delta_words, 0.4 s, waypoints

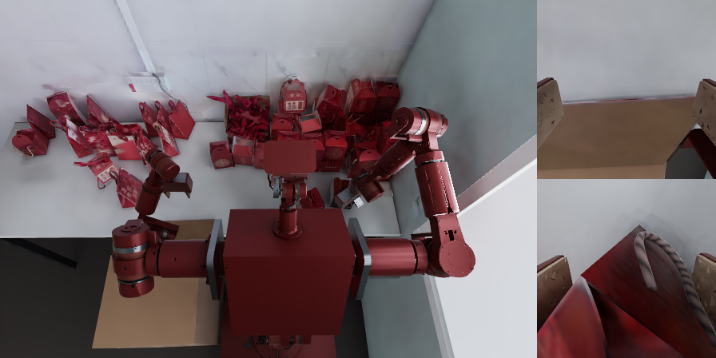R 336 1183 536, 12 98 13, -82 18 -55, 66. L -361 1118 532, 1 100 0, 100 -1 -2, 74. Camera 1245, 0 88 47, 100 0 0

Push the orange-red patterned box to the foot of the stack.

R left 18 away 57 tipaway 6 ccw 1 tipleft 3 close 1 L right 0 tipaway 0
